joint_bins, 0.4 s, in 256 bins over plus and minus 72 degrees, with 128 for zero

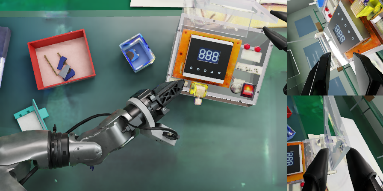R joints -55 -82 18 24 42 -7 66, 364 -225 323, 63 70 -33, 72 -37 58, 22. L joints -65 36 -81 -17 51 31 -20, 297 -89 159, 60 -74 -30, 9 44 -90, 28. Camera 169 -15 859, 15 -2 -99, -1 -100 1

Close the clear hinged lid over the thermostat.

200 115 101 107 116 79 83 65 138 160 129 102 129 126 135 88
